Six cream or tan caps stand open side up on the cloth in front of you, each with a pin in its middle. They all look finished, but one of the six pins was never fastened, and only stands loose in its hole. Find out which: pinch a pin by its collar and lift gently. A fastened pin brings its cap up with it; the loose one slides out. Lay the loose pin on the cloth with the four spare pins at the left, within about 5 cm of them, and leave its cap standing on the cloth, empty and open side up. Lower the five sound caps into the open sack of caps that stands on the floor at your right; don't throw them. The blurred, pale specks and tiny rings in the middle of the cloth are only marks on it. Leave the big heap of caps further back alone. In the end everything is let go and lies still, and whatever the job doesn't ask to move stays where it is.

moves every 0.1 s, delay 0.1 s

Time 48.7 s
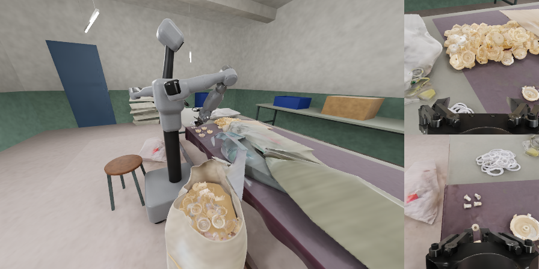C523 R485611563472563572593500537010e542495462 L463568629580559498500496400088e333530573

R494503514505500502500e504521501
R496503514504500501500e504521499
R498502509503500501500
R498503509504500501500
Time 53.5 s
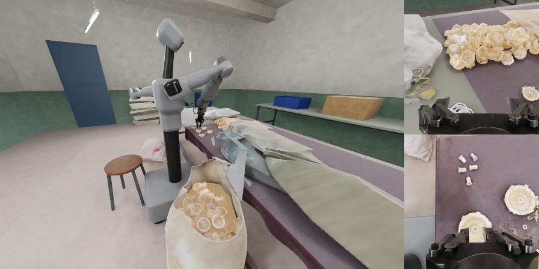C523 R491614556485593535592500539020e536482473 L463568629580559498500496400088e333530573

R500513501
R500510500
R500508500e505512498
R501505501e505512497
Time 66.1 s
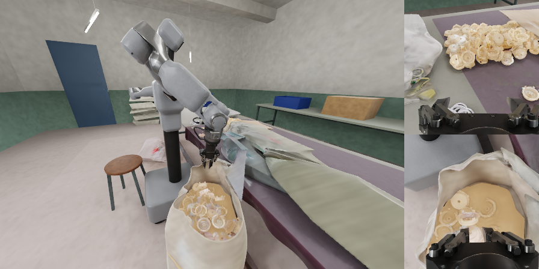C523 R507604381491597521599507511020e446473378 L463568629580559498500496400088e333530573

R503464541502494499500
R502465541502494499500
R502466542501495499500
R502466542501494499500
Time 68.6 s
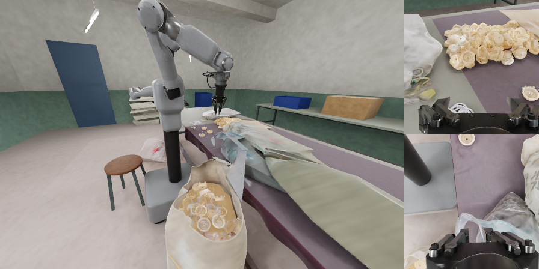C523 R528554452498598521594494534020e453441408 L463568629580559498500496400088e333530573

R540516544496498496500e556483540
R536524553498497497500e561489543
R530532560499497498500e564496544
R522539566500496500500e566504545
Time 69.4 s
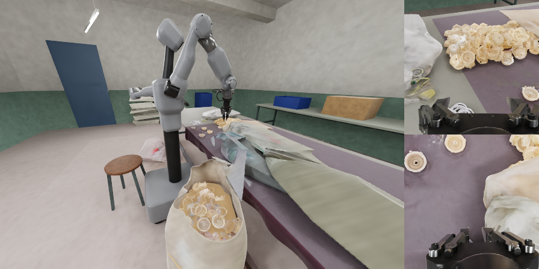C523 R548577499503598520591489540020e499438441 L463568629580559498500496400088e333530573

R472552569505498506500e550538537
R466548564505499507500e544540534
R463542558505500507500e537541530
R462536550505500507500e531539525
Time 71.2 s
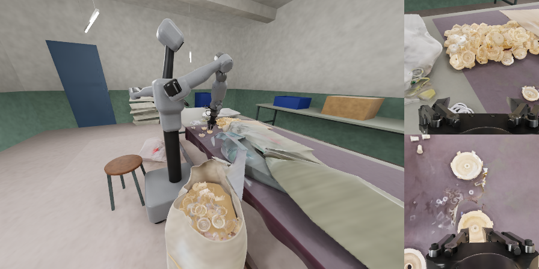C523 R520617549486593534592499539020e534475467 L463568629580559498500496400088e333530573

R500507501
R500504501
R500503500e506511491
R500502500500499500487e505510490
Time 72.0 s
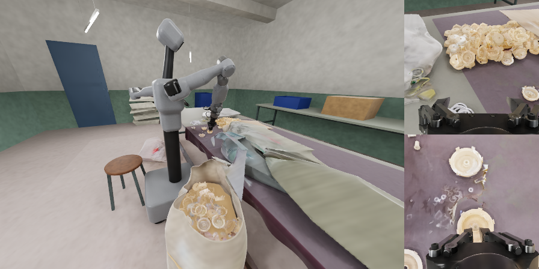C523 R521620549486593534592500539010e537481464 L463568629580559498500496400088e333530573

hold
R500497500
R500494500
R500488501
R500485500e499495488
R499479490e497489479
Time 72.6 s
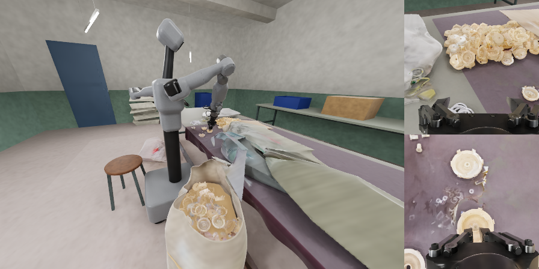C523 R520617549486593534592500539010e537479464 L463568629580559498500496400088e333530573

R498475480
R497470467
R496467457499499500500
R494466453
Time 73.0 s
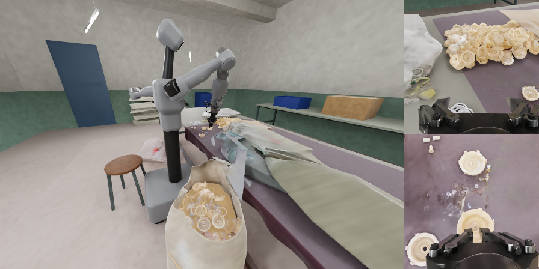C523 R520605539485593534592500539010e533471449 L463568629580559498500496400088e333530573

R494466453500499499500
R494467452
R494467452500499500500e460477449
R495468453e455480451
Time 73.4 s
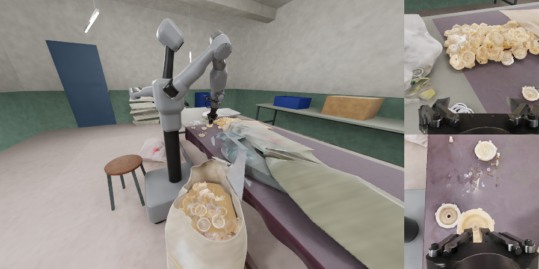C523 R518591519485593533591500540010e520462426 L463568629580559498500496400088e333530573

R496468453499499499500
R495467453
R496467454
R496468454
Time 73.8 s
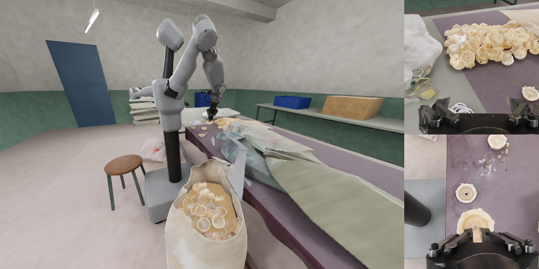C523 R516578499484594532591501542010e500457405 L463568629580559498500496400088e333530573

R497468454501499499500
R498467455
R498468455
R499468453500500498500
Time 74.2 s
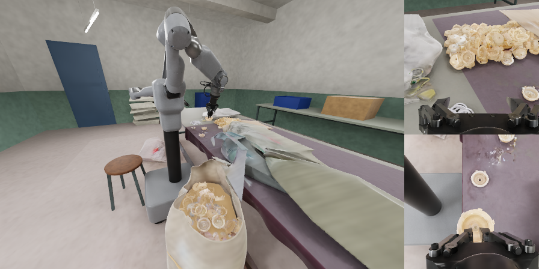C523 R513565479483593532590501544010e475459389 L463568629580559498500496400088e333530573

R500468452e439493500
R501468452e444491507
R500468451499501499500
R501481472
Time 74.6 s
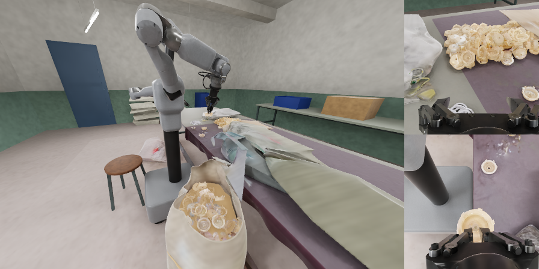C523 R512552459484594531589501545010e452457388 L463568629580559498500496400088e333530573

R504494493e491496505
Re498495504
hold
hold
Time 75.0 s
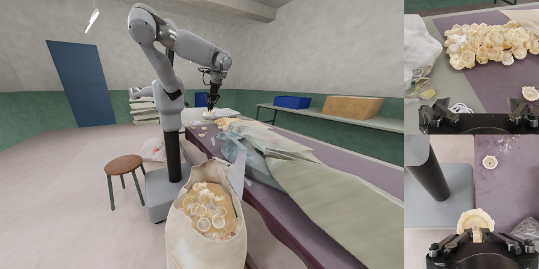C523 R512549454485594530590500544010e446456390 L463568629580559498500496400088e333530573

hold
R504499496501501499500e498501500
R513499486501503498500e495502499
R524498470501507495500e492504499
R532498454501510494500e487505498
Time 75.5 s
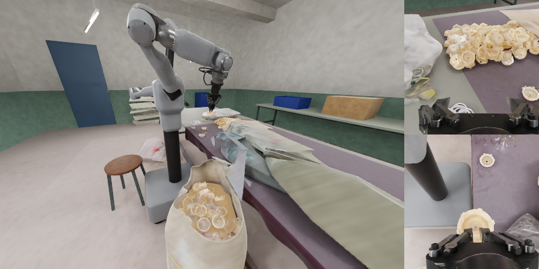C523 R514549452486594532590499543010e446457389 L463568629580559498500496400088e333530573

R535500437501512493500e486507497
R532504421500514493500e484509497
R523507407498516493500e481510497
R510512399497517494500e480511497
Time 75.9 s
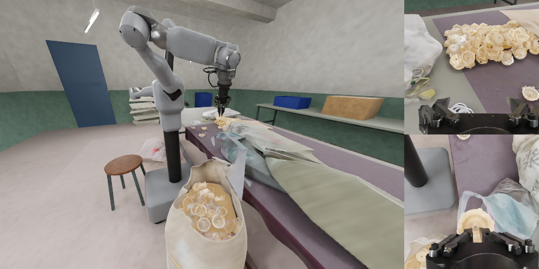C523 R529550423502594533596489526010e440460388 L463568629580559498500496400088e333530573

R494517395497516497500e481512497
R479522397497515499500e483512497
R468524405496514500500e483512498
R460524418496513501500e484511498
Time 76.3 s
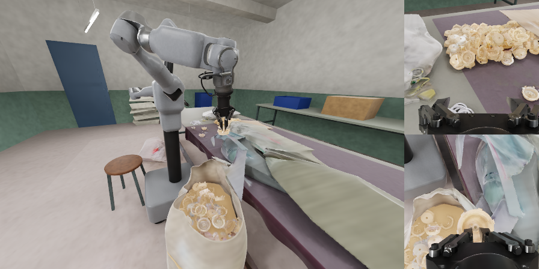C523 R525558381512596527599486506010e433465387 L463568629580559498500496400088e333530573

R460522435497510502500e488510498
R465517452498507503500e492507498
R478510472499505502500e495504499
R491504489e497502500
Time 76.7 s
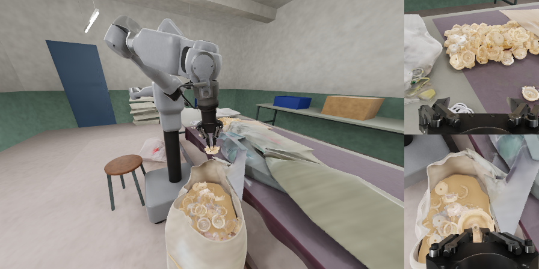C523 R510567357512597522599489494010e428468386 L463568629580559498500496400088e333530573

R498500497
hold
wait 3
R501506500
R501512500
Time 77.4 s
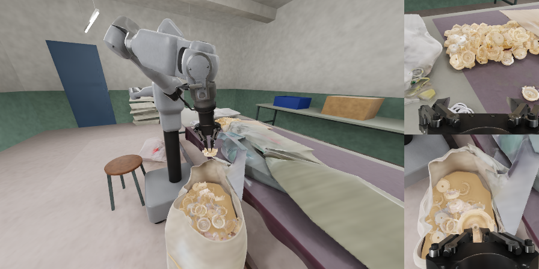C523 R509567355512597521599489493010e428469386 L463568629580559498500496400088e333530573

R502516502
R502515502
R502515502
R501515501
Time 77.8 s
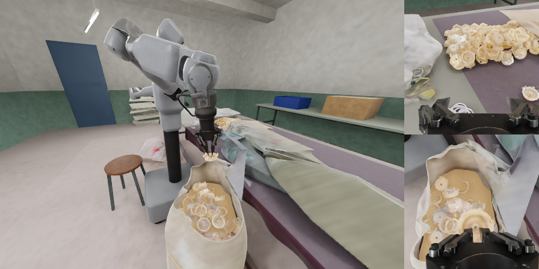C523 R510573355512597521599489493010e428471384 L463568629580559498500496400088e333530573

R502516502
R501512502
R501511502
R502513501e498513494
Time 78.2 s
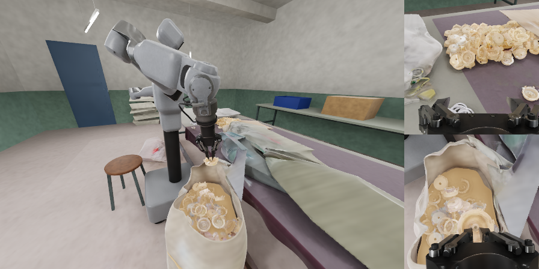C523 R511578355512597521599489493010e429473382 L463568629580559498500496400088e333530573

R502516502e498515493
R503515502
R502515501
R502515501
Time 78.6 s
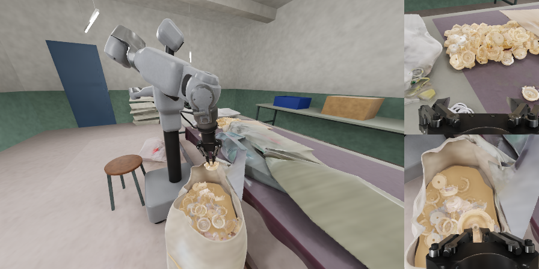C523 R511583355512597521599489493010e429477381 L463568629580559498500496400088e333530573

R501515501
R501511501e497513495
R501511501e497514495
R503514501
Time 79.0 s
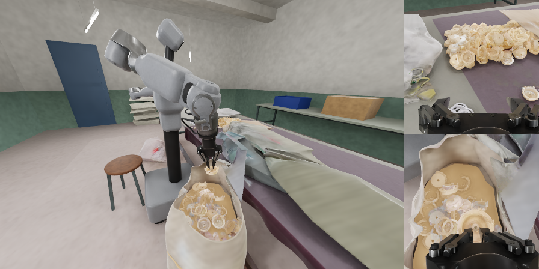C523 R512589355512597521599489493010e430481379 L463568629580559498500496400088e333530573

R502516501
R502515501
R502514500
R502515500
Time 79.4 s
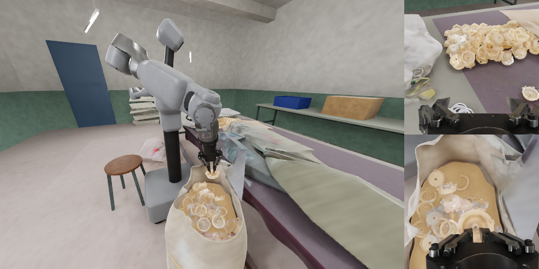C523 R513595356512597521599489493010e431484377 L463568629580559498500496400088e333530573

R501515500e501512496
R501511501e499511496
R502511501
R502514500
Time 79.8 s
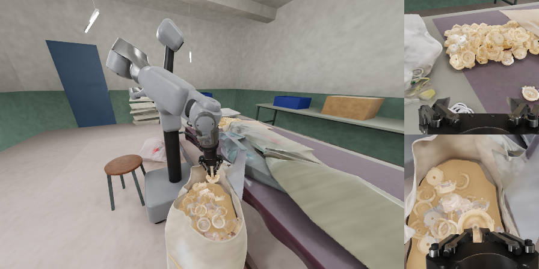C523 R513600356512597521599489493010e431487376 L463568629580559498500496400088e333530573

R501515500
R501515500
R502515500
R502515501
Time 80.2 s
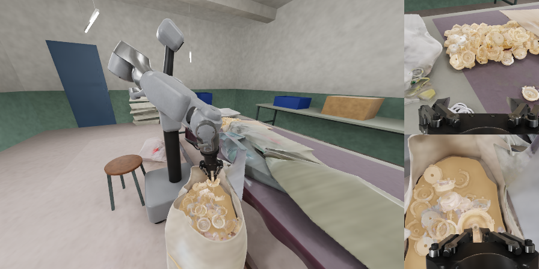C523 R514605356512597521599489493010e433489374 L463568629580559498500496400088e333530573

R501515500
R501511500
R501511500
R501513500
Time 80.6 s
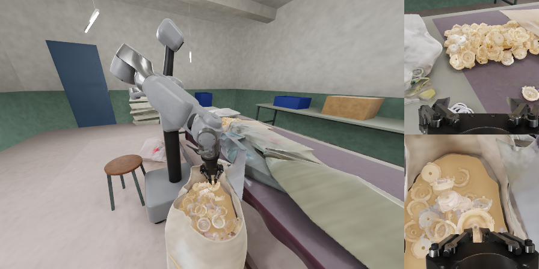C523 R515611356512597521599489493010e435492373 L463568629580559498500496400088e333530573

R501515500e502510497
R502515500e503511497
R502515501
R501515500
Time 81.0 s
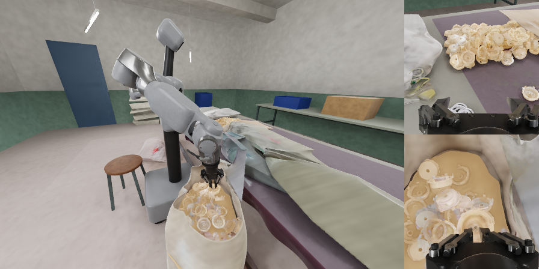C523 R515616356512597521599489493010e437495372 L463568629580559498500496400088e333530573

R501515500
R501511500
R501511500
R501514499
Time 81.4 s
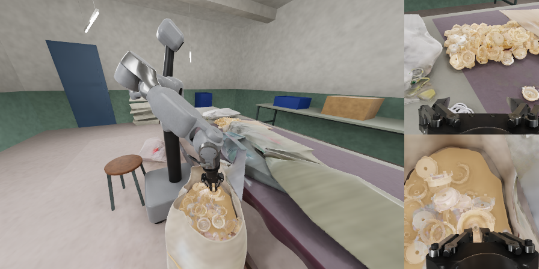C523 R516622357512597521599489493010e439497371 L463568629580559498500496400088e333530573

R501515500
R501515500
R501515499
R501515499
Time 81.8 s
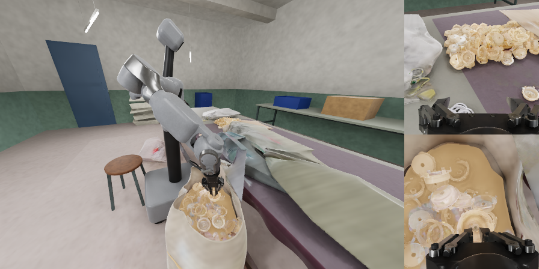C523 R516627357512597521599489493010e442499370 L463568629580559498500496400088e333530573

R501515500
R500511500
R500511500
R500513499
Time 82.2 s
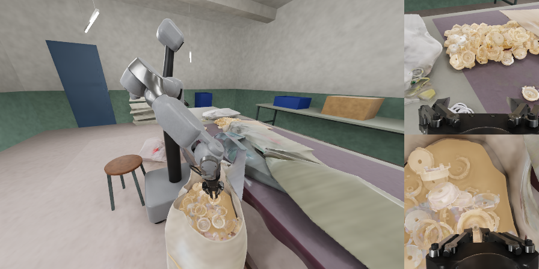C523 R517633357512597521599489493010e444502369 L463568629580559498500496400088e333530573

R501515500
R500515499
R500515500
R500515500
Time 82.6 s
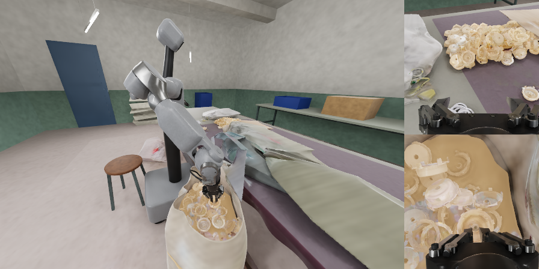C523 R517639357512597521599489493010e448504368 L463568629580559498500496400088e333530573

R501515500
R500511499
R499509499
R500509499
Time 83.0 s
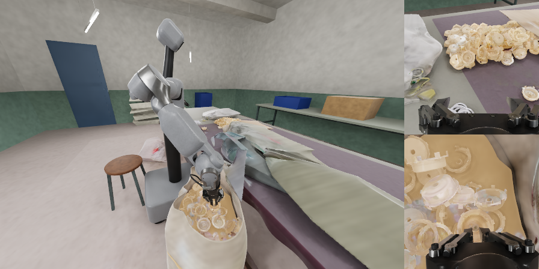C523 R517644357512597521599489493010e451506368 L463568629580559498500496400088e333530573

R500506500500499500510
R500502500500500500511
R500500500500500500508
hold
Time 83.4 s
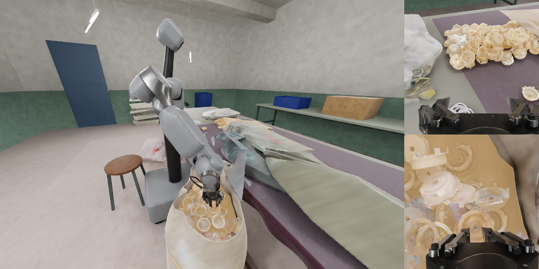C523 R517646356512597521599489493019e452507368 L463568629580559498500496400088e333530573

hold
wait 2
R497488502500499500500
R494476504501498501500
R491463514501496501500
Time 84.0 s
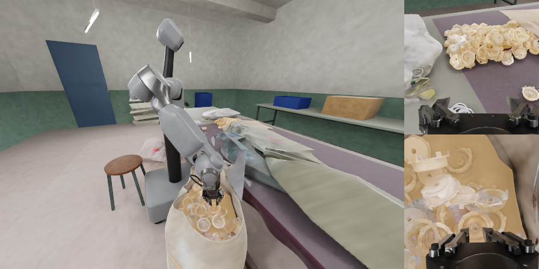C523 R516643357511597522599490494020e450505368 L463568629580559498500496400088e333530573

R492454525501494501500
R494453534501493501500
R496455538502494501500
R497457542502494501500
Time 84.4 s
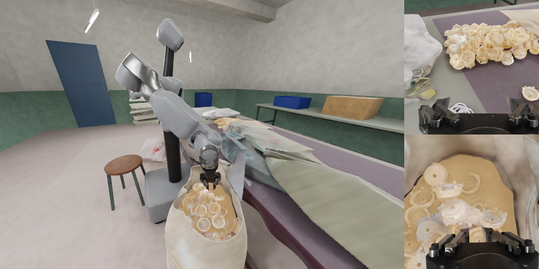C523 R513625367508597524600492501020e439497371 L463568629580559498500496400088e333530573

R497459542501494501500
R498460546502493501500
R498461546502493501500
R499462546501494501500
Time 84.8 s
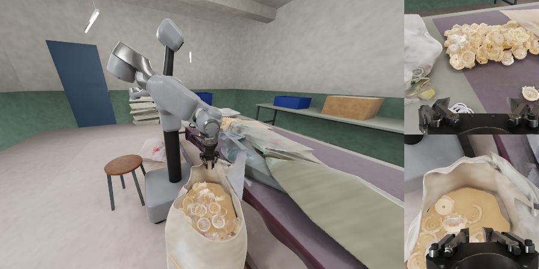C523 R511607384504596527599493510020e431489375 L463568629580559498500496400088e333530573

R498463546501494502500
R498464548502493502500
R499465547502493501500
R499466547501494501500
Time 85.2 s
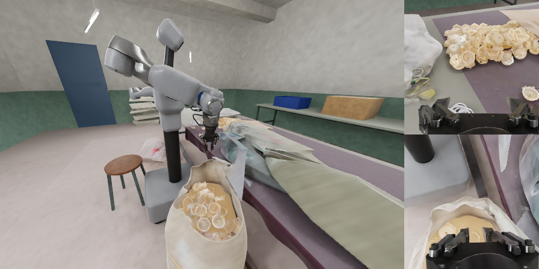C523 R511592403499596529598495518020e428484377 L463568629580559498500496400088e333530573

R499466547501494501500
R499466548501493501500e510479505
R499467547501493501500e514475506
R498468546500493502500
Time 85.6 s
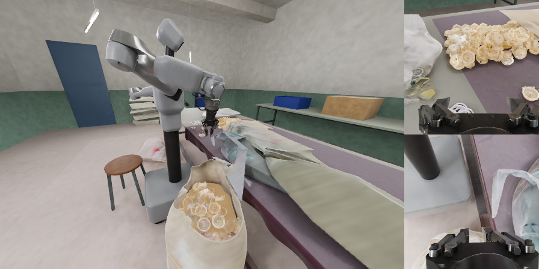C523 R511579420496595531597496525020e429481379 L463568629580559498500496400088e333530573

R499468546501494502500
R500468547501493501500e522483502
R500469547501493501500e526477505
R499470546500494502500
